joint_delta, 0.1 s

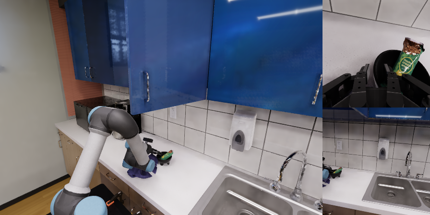R joints -165 -54 118 -207 -114 1, 628 206 65, 80 -20 -56, -8 -97 23, 27. Camera -179 -533 751, 72 64 -27, 66 -75 0

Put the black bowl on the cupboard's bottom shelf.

R499508497494500499499
